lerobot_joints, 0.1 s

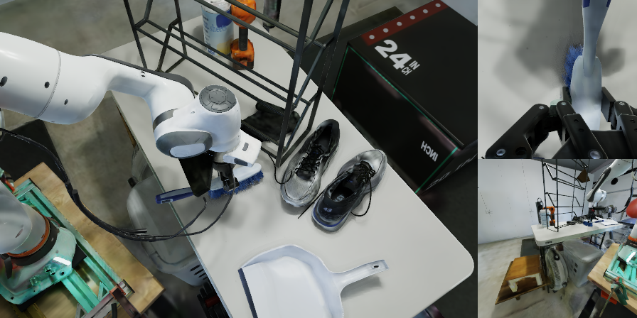R joints 1 4 -32 -132 3 137 -11, 443 -269 61, 0 0 -100, 39 92 0, 36. Camera 134 -605 947, 37 34 -86, 68 -74 0
{"j1.pos": 1.2, "j2.pos": 3.8, "j3.pos": -32.5, "j4.pos": -132.4, "j5.pos": 3.2, "j6.pos": 136.5, "j7.pos": -11.0, "grip.pos": 41}

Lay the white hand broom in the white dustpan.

{"j1.pos": 1.2, "j2.pos": 2.0, "j3.pos": -32.7, "j4.pos": -132.1, "j5.pos": 1.9, "j6.pos": 134.7, "j7.pos": -10.2, "grip.pos": 0}
